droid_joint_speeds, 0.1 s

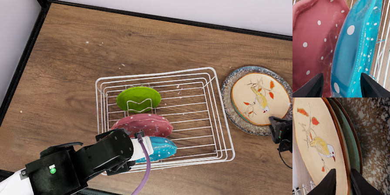R joints -27 96 45 -4 -32 51, 370 -395 54, 67 25 -70, -65 -28 -71, 17. L joints -54 72 58 -44 -5 12, 203 56 170, 40 -36 -84, -85 -48 -20, 43. Camera 151 1 758, 31 6 -95, 18 -98 0

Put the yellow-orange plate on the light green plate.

[0.01, 0.00, 0.01, 0.00, 0.01, -0.02, 0.80, 0.02, 0.00, 0.01, 0.02, 0.04, 0.03, 0.51]
